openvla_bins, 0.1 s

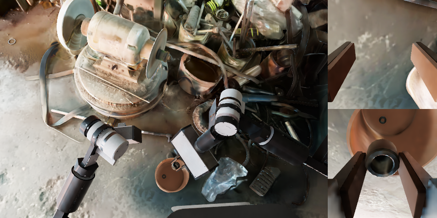R 44 192 747, -36 52 78, 54 79 -28, 25. L -128 123 826, 19 27 94, 98 -11 -17, 48. Camera 950, 5 -37 -93

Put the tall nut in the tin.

128 128 128 128 128 128 71 128 128 128 128 128 128 160
